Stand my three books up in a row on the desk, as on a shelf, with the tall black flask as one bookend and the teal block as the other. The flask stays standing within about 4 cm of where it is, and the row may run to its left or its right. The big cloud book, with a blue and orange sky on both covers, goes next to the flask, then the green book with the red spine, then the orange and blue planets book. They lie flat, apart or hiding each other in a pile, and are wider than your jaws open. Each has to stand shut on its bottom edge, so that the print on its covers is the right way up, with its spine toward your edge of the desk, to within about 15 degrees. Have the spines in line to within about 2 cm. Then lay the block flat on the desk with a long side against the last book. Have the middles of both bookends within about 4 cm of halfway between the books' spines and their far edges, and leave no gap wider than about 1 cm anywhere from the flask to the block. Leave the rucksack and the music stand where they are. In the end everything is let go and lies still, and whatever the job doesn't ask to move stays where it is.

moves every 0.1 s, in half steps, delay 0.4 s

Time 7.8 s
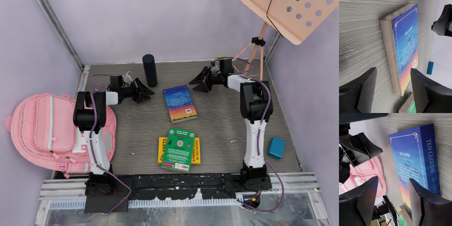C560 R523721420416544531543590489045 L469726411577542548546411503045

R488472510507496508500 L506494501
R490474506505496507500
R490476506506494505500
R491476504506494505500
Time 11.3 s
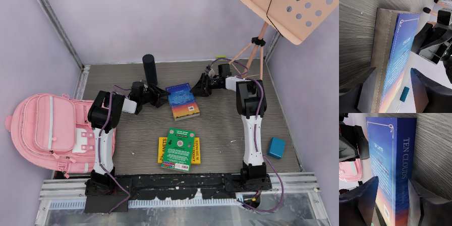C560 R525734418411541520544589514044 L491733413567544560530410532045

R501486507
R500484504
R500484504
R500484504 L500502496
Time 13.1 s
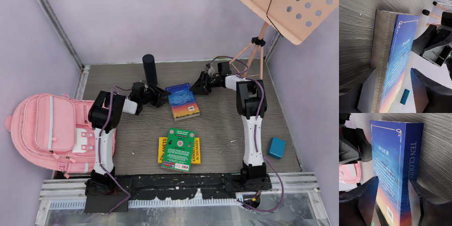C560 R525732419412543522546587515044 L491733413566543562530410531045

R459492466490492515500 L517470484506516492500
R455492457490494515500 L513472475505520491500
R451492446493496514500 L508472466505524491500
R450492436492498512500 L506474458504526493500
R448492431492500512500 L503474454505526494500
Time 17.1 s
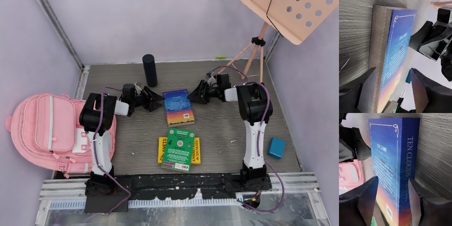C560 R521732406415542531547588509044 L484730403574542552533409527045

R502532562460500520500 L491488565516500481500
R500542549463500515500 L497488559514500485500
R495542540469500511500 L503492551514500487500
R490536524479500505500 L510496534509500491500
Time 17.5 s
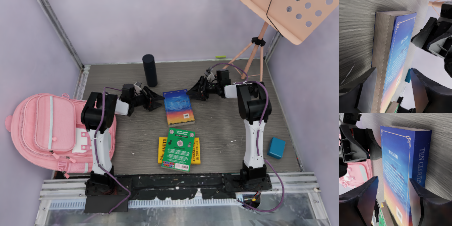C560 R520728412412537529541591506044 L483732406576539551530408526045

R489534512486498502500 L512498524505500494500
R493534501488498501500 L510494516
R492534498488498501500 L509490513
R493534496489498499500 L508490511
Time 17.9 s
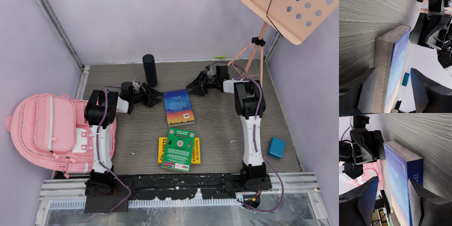C560 R520729421409533525534594497044 L482733413578533553524406522045

R493534496489498499500 L508492511
R495534497491498500500 L508492511
R495534497491498500500 L508492511
R495532497491500500500 L506492510
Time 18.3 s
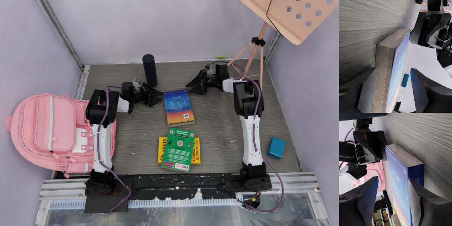C560 R520729422409533525533594495044 L482734414578532554524405522045

R497522496492500498500 L504496506
R498506499 L501498503
R499494502
R498494504
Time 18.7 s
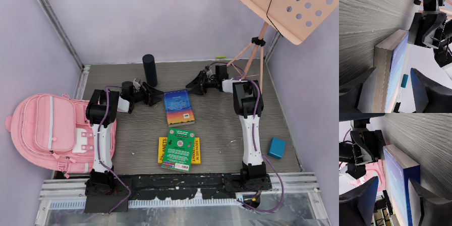C560 R519732422409533524533594494044 L482733415578531554523405521045

hold
hold
hold
R497496501 L503502499
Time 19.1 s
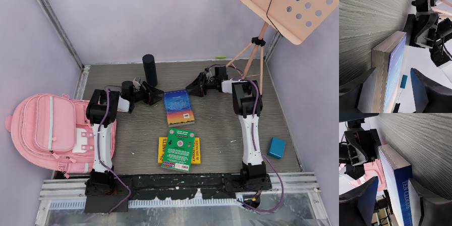C560 R519734422409534523533594490044 L482732416578529555522405520045

R496496500504502500500 L504502500500502500500
R489494495 L512500499500504500500
R486494488504500502500 L516500499500506500500
R481494479501498503500 L522494493501510498500
R477490470497494505500 L527492487500512496500
R472480468499490506500 L530488481502514496500
R467474463498486508500 L534482477503516495500
R465464462502484510500 L534472477510518494500
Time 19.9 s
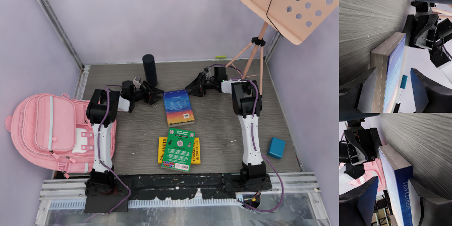C560 R519734421409534523532594491044 L483732417579528554522404518045

R465456459507482513500 L537462476514520494500
R465440459518478514500 L538444474526522493500
R464424457528474515500 L540428471537526494500
R467402454542472515500 L541408465555532494500
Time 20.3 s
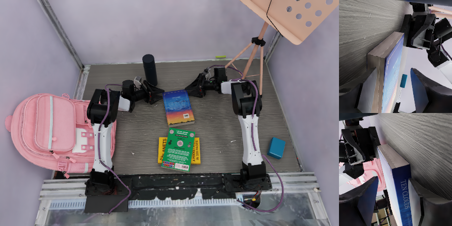C560 R518735421409533523532594491044 L483732417580528554522404518045

R468380452557468516500 L542390458567536496500
R474360446568466517500 L542374449576540496500
R475348443575466516500 L543364443581542499500
R480342429579466516500 L545362433585546501500
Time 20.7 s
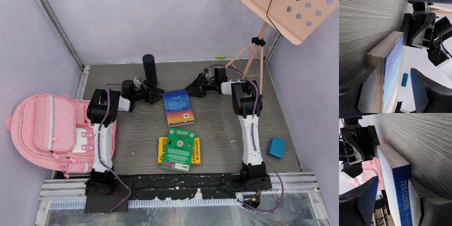C560 R519734421408532524532595496044 L484731417581526553522403514045

R485346420583466513500 L545368426584548503500
R487358408582466511500 L544382415583546504500
R488370400581468508500 L543396407580544505500
R490384392580470503500 L539408401580540507500
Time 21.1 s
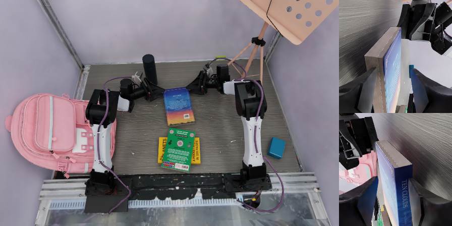C560 R520723417407527527533592522045 L485720414588511547522404481045

R492394388580470501500 L537418397580538507500
R491404385582472497500 L532428393580534510500
R490414383583472495500 L529436391580530511500
R490428383582474493500 L524450387577528512500
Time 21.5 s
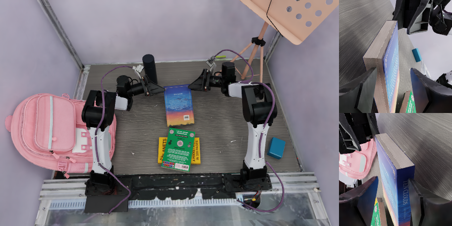C560 R522710408406520529532580551045 L487707405595499533518417448045

R489438385581476490500 L518462386573524515500
R491454385580480489500 L516478385571522516500
R492468388576484487500 L514490386565520518500
R496482397567488487500 L513502392556516518500
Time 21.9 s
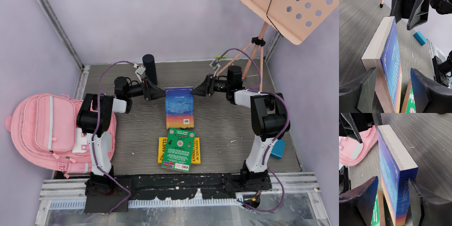C560 R523702395405516528532561572045 L489700394598495521513437423045

R497494409558492487500 L510512397547514517500
R496504424546496490500 L508518410535512516500
R498512434536498491500 L509520421526510515500
R498516452523498494500 L508520437512508511500
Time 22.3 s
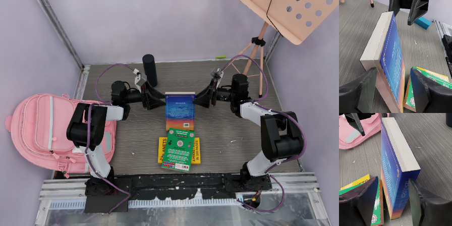C560 R524695380405513527530531590045 L489695380599496511509469405045

R498516461513498496500 L509518446504506509500
R497518476506500496500 L509518460497506505500
R497518483 L510518467495504506500
R497518487 L508518471493504505500
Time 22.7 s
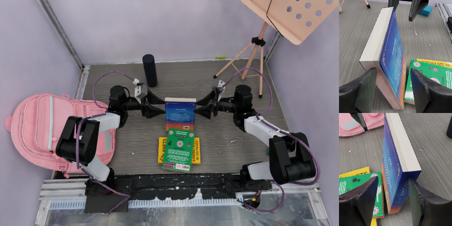C560 R524694369405512528529509595045 L489693370600500507507491401045

R497518487 L508518471491504504500
R497518487 L508518471489504503500
R497516487 L508518471489504503500
R498514490 L509518473489504503500
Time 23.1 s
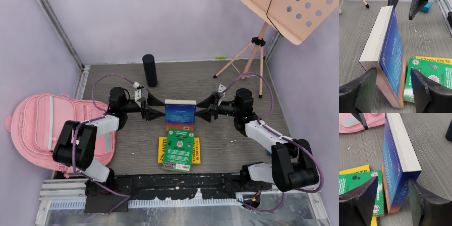C560 R524694366405511528528503596045 L489693367600501506506496400045

R498512495 L509518478489506503500
R497510496 L507516481489506503500
R497508496 L507516481489506503500
R499508497 L507516481489506503500
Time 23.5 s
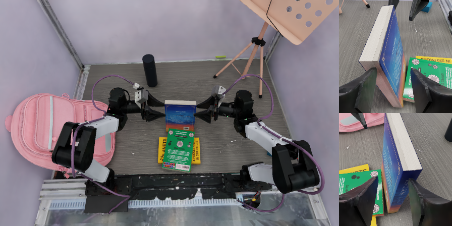C560 R524694365405511529529502596045 L489693366600502507507497400045

R499508497 L507516481490508502500
R499506497 L506516483490508502500
R499506497 L508516484490508502500
R499504497 L508514484490508502500
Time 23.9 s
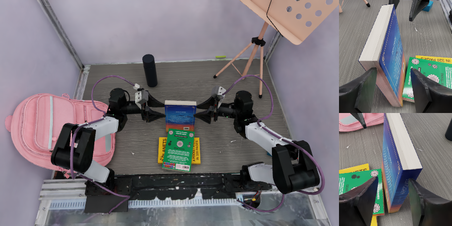C560 R524695365405512529529502596045 L489693366600502508508497400045

R499504497 L508516484490508502500
R499504497 L508514484490508502500
R499504497 L508514484490508502500
R499502497 L508514484490508502500
R499502497 L508514484490508502500
L506516483490508502500
R499502497 L508514484490508502500
L508514484490508502500
L508514484490508502500
R498502495502498501500 L507514481493508501500
R498500495506498501500 L508514480497506501500
R497502487512500499500 L507514472504506500500
R498500481518500500500 L507516465511506501500
R498498474521500499500 L505516460513506500500
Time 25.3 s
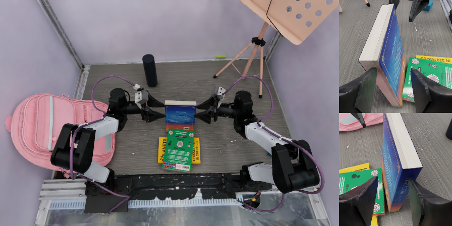C560 R524695365405512529529503596045 L489693366600502508508497400045

R497498471523500498500 L506516458514508498500
R497496471522500500500 L507516461513506500500
R498498474522500500500 L506518462512506499500
R497496476516498499500 L506518467506506501500
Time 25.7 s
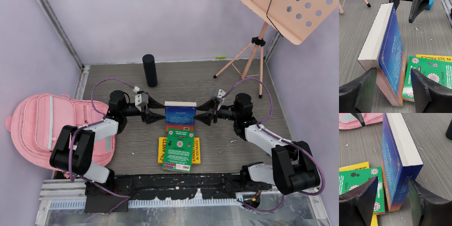C560 R524697363405511529529499596045 L489694364600502508508502400045

R497496480512496499500 L507518470502506501500
R497494487509498500500 L506516479497506501500
R498494490506496501500 L507514481495506502500
R497494492 L506514483493506501500
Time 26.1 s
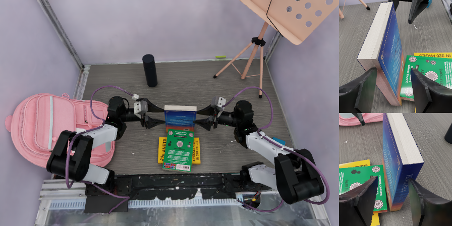C560 R524698358405509530529490595045 L489695359600501507507511401045

R498492495 L507514486493506501500
R498492495 L507514486493506501500
R498490495 L507514486493506501500
R498490495 L507514486492506503500
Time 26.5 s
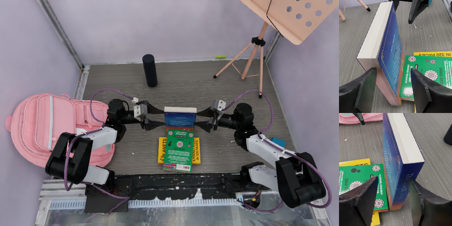C560 R524698357405509531529488595045 L489695358600501508507513401045

R498490495 L507514486492506503500
R497490496 L507514486492506503500
R497492496 L507512486492506503500
R497492496 L507514486490506502500
R497492496 L507514486490506502500
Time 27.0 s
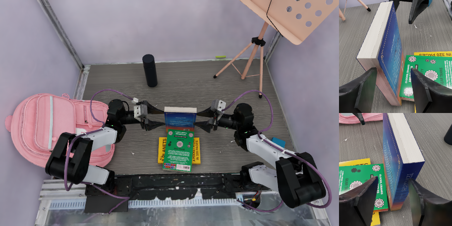C560 R524699357405509531529488595045 L489696358600500508508514401045

R497492496 L507512486490508502500
R497492496 L507512486490508502500
R497494496 L505510489493506501500
R497496496502498501500 L505508491496504500500
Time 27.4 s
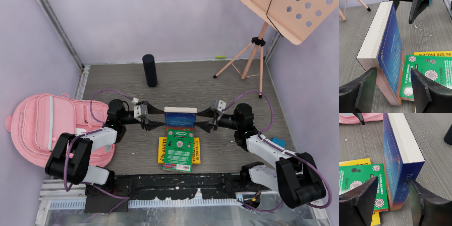C560 R524699357405509531529488595045 L489696357600501508508514401045

R504502493498496499500 L496506494
R509508487496494498500 L488506496497502501500
R520518483492488494500 L475504501495496502500
R531530480485484490500 L460504504492490503500
R535536489477480484506 L442496513490474502500
R539532507475482478506 L427490523492458503500
R534510535481484477511 L423476528495450502500
R532506543481486475507 L425468532497446501500
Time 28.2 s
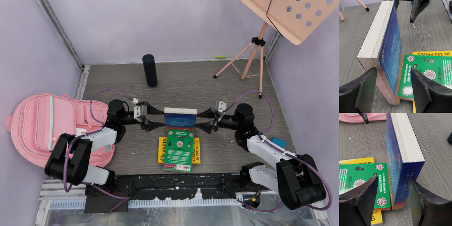C560 R524700353403511523521489597045 L488696356600501507506512401045

R526504549487494478506 L439470532500454500500
R525502553494502481500 L451478526501462498500
R526506538497506487500 L464492527496472498500
R526506529498510490500 L470502527494478499500
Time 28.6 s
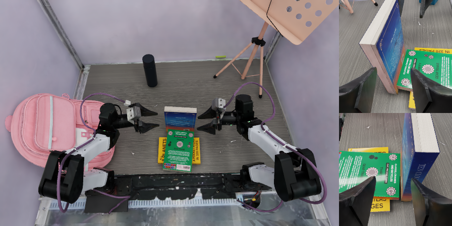C560 R526700355402519509508496600054 L481692355598501519519513403045

R526508524500512491500 L476504530494482499500
R523506525500512491500 L476504528496484500500
R522504527502512492500 L479502528496484500500
R522502527502512492500 L479502528498484499500
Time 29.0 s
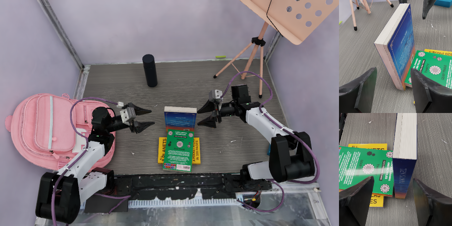C560 R527699359403524502502499600057 L477688355596500530529516406045

R520504526502512492500 L483500525498486499500
R512506520501508494500 L489498517498492499500
R507510513501506494500 L495496509
R504508506 L498494504
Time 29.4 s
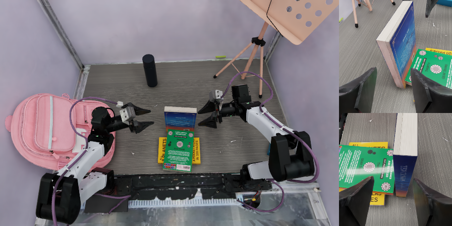C560 R528699360403525503504500600057 L475688356594501533533514407045

R502504505 L502492501
L502492501
L502492501
L502492501
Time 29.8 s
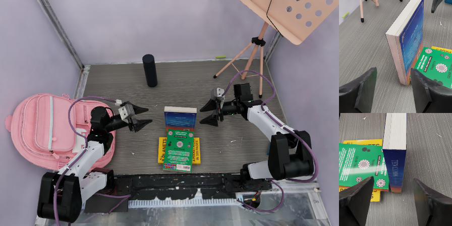C560 R529700362404527506506499600057 L474689358593502537537512408045

L502492501
L502492501
L500492500
L500494500
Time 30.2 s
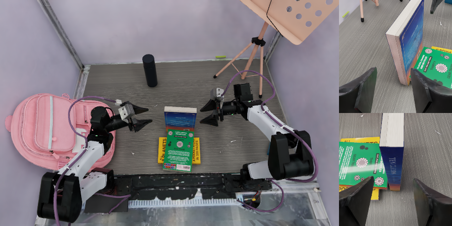C560 R530700362404528507507499600057 L474689358593502537537512408045

L500494500
hold
hold
hold
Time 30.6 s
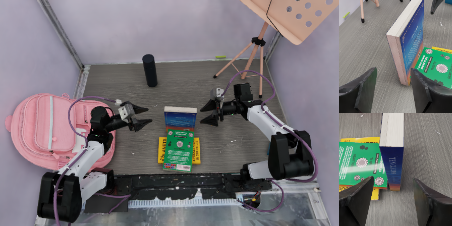C560 R530700362404528507507499600057 L474689359593501537537512408045

hold
hold
R491496509500506500500 L497524476481500511500
R483494520502512501500 L492550453460498520500
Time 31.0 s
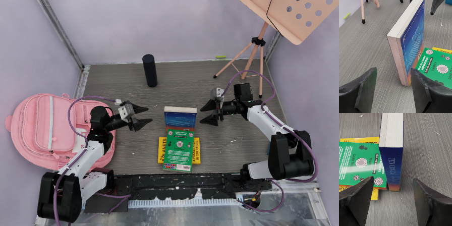C560 R530700362404528508507498600057 L474688359593501537537513408045

R465498520504512502500 L486556412450498533500
R449506512502512501500 L485562380443498541500
R441510501498508499500 L488566361446500544500
R442510499498506499500 L488570357449500546500
R457510501498504499460 L491570376458500539500
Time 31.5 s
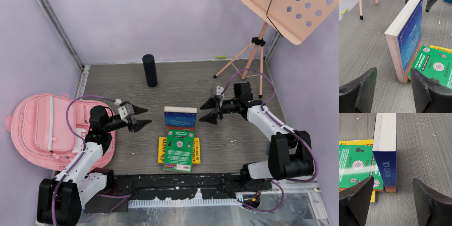C560 R528699365404527511511497599057 L472688355592508539538509408045

R471518496496502498460 L495560396466502532500
R486524497495502497460 L497546431477502522500
R494526499496502495475 L499526459486502513500
R497526496497502496475 L498516481492500507500
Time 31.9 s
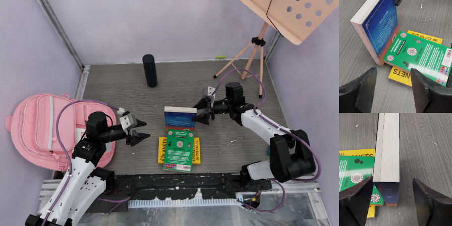C560 R519698364404526511510497599047 L473688335590526534534502406045

R497526496498502495475 L498510490494500504500
R496526495496502494490 L499508493
R496528494496502494490 L500508491495502502500
R499526493494502495490 L500510491495502502500
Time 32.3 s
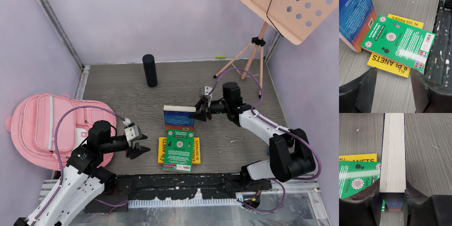C560 R517698364404525510510498599025 L473692327589534530532500405045

R503524490490502493490 L500510491495502502500
R507506490487504491490 L501508494
R507488490485504490490 L501508494
R507470499484512487490 L502506496
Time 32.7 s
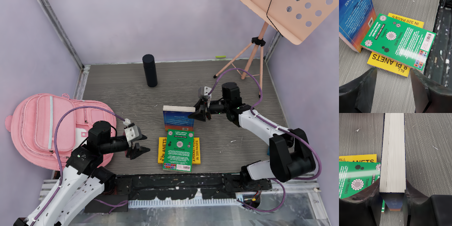C560 R517698364404525510510497599025 L473692327589534530532500405045

R508452511487520486490 L502504496
R502448526489534481490 L501504498
R499446542495546479490
R492448554500554478490
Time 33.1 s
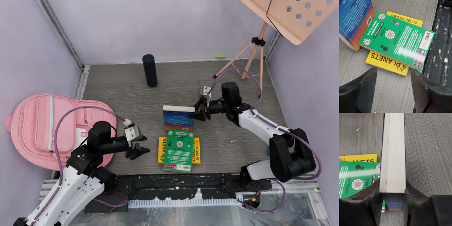C560 R517698364404527511511499599025 L473692326589535529532498405045

R491448565504560479490
R492448572507564481490
R493448580511566483490
R492450586514568487490
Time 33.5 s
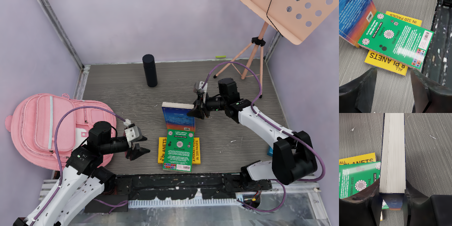C560 R515695366410539521525506597025 L473692326589535529532498405045

R488450590514568489490
R487450592516570495490
R487450592520572497490
R487452592522572500490
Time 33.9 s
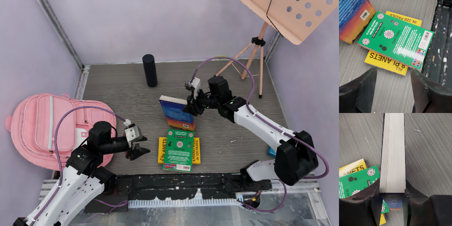C560 R511692370422549539547503588025 L473692326589536529532498405045

R488450595523572503490
R488452595526572506490
R488450593528572507490
R488452588529570510490
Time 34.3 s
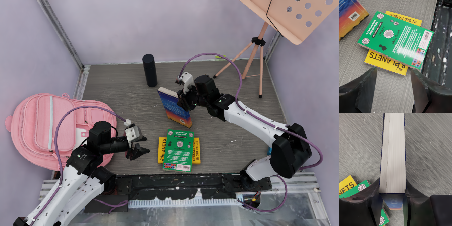C560 R506692376436553555565499576025 L473692326589536529532498405045

R488450586529570513490
R489450584530570515490
R489450580531568518490
R489450575533566519490
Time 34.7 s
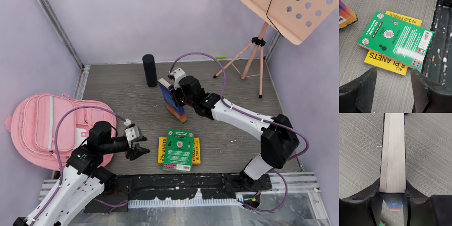C560 R500692384454551573582493556025 L473692326589536529531498405045

R488450572534564522490
R481452578532556521490
R473452583530548520490
R472450580525536517490
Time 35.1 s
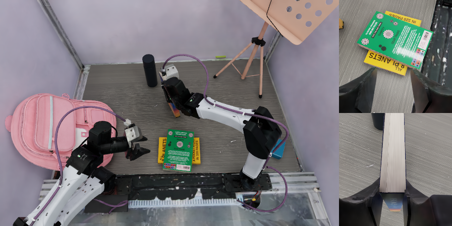C560 R495693392475544586594490533025 L473692326589536528531498405045

R473448571520524517490
R489444548517516515490
R500442531515512514490
R509442522513512514490
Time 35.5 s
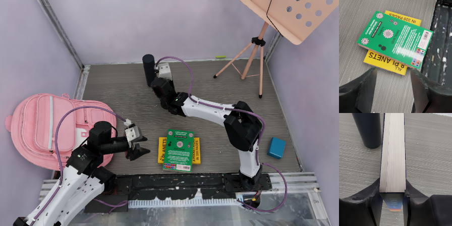C560 R489695401492536593599491512025 L473693326589536528531497405045

R510442521513512514490
R510442521513512514490
R510442521513512514490
R510442521514510512490
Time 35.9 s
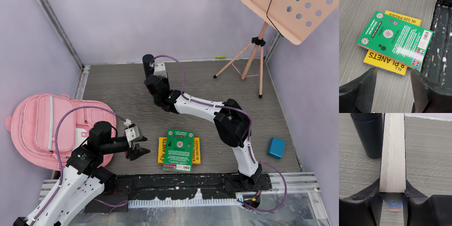C560 R485696406495534594599492509025 L473693326589536528531497405045

R508444520514510512490
R507448517512508511490
R505456512511506510490
R499468506509504509490
R497478501506500505490
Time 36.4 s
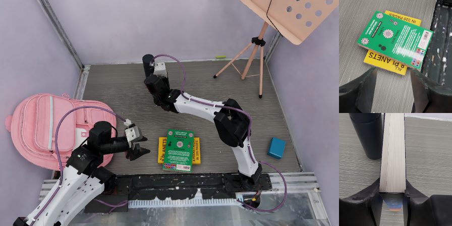C560 R485695407496533594599492507025 L473693326589536528531497405045

R495484497504498505490
R495488497
R496490495
R498494495
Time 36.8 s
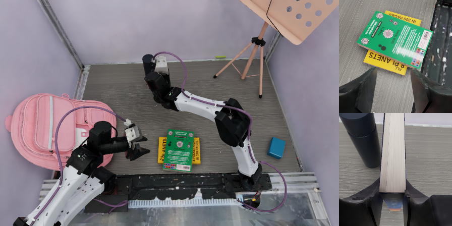C560 R486691409499530596600495503025 L473693326589536528531497405045

R498496495
R498496495
R498496495
R498496495
